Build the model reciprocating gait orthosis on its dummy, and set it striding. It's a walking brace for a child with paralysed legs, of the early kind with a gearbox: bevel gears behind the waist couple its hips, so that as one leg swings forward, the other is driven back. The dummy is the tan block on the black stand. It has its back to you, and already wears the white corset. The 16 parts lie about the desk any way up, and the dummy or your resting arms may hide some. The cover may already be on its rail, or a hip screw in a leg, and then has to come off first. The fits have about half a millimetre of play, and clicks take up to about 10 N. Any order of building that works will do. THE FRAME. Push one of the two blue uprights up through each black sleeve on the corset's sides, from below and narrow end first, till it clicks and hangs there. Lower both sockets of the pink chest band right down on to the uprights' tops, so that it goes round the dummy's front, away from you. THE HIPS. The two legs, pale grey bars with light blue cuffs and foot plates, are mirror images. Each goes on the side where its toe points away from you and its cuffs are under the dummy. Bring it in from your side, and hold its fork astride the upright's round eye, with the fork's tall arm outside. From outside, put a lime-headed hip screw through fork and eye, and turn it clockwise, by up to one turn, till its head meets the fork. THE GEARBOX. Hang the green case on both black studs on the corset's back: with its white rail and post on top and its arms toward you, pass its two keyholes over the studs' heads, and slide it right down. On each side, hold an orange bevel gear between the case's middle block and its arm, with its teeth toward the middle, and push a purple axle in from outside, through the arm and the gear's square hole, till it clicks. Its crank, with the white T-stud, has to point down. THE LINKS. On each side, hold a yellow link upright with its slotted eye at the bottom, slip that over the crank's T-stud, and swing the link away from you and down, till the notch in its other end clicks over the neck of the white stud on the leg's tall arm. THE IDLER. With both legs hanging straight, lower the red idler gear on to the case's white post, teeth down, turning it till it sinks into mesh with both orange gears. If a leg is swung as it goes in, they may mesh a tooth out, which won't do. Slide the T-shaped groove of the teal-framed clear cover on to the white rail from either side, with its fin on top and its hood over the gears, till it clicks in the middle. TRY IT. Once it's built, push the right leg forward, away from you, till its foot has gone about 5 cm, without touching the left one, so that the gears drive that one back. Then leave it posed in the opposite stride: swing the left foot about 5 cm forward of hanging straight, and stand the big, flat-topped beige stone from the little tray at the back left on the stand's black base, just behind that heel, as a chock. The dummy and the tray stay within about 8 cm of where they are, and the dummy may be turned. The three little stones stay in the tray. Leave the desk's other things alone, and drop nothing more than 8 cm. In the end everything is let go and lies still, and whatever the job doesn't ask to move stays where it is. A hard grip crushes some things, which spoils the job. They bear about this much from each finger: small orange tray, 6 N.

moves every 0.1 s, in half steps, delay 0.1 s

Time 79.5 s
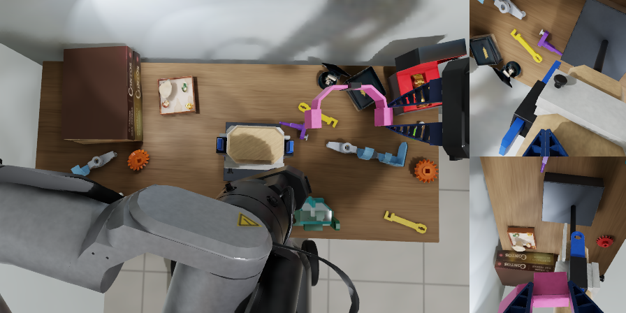C586 R553622271449586509504513401026e613587212 L511632252527591530411535473000e430565241

hold
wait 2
R493500501497502501490e496502507
R476502498494502499490e488504516
R454504492491502495490e480504532
R434504486489500491490e468504544
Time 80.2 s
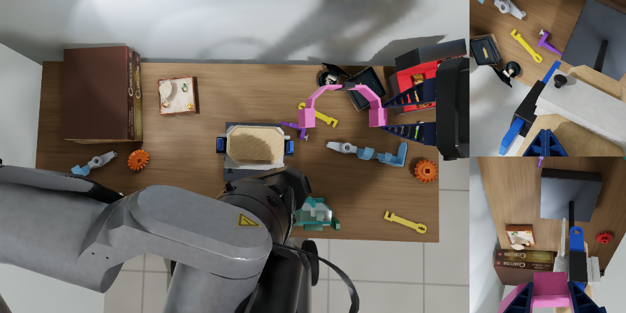C586 R548622271450587506502508400026e610587215 L511632252527591530411535473000e430565241

R423502482488500489490e458502554
R418500479490502485490e449496558
R417498476492502482490e444490558
R423496474496502479490e439484555
R430496477500502479490e440480549
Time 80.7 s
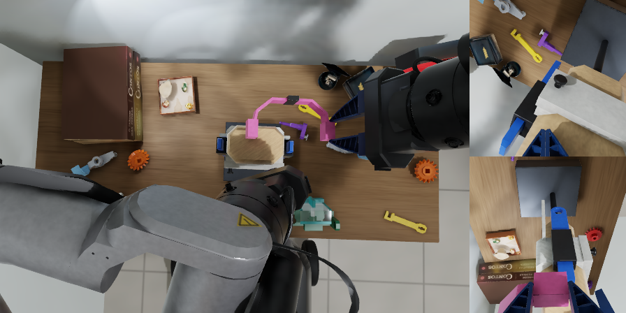C586 R528622265463593499497498400026e599586228 L511632252527591530411535473000e430565241

R445496480502502480490e446480538
R461496484503502486490e456482528
R475496491503500490490e474488517
R490500497e487494506
hold
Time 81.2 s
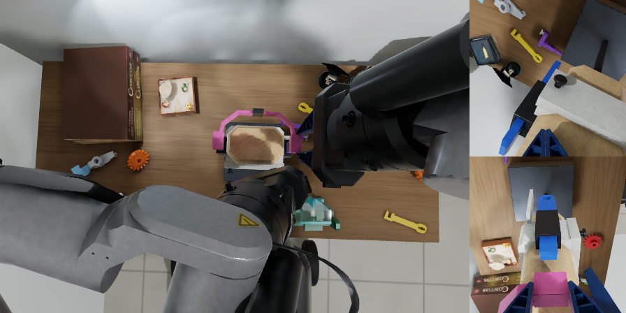C586 R519621261474597501496500400026e590583235 L511632252527591530411535473000e429565241

hold
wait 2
R499506502 L489498496496500495500
R500510500 L478498490492498491500
R500512500e515482490 L472498489488496489500
R501514498e517474487 L475496488489496487500
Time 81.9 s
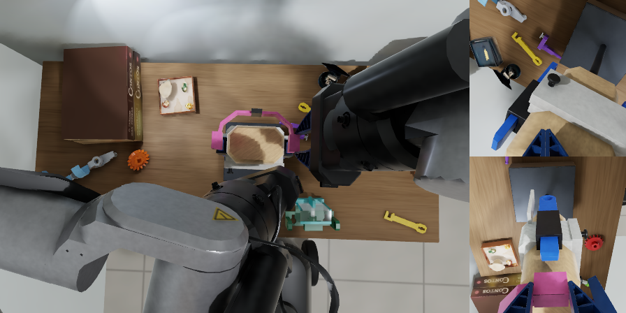C586 R518623261474596501496500400026e590582235 L508632251531591526413539470000e423566239

R506510501 L479496493490496490500
R503508499 L477498492490496490500
R501508498 L474494492487494486500
R503510499e512480491 L473494491487494486500
R502512501e513476489 L473494494487492486500
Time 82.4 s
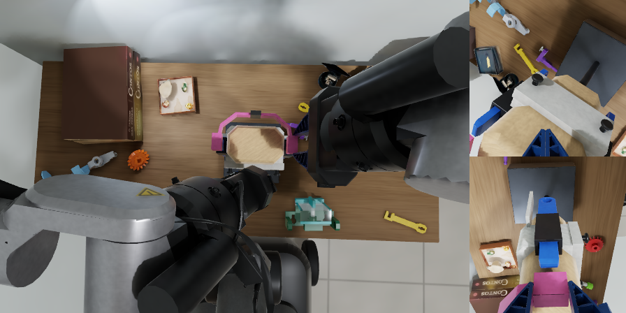C586 R518626261474596501495500400026e592579233 L502630249541589519419545462000e410569233

R504506500 L482498495491494492500
L482496499491494492500
L479492497489492487500
L472492500487490486500
Re506484494 L473494499488492489500
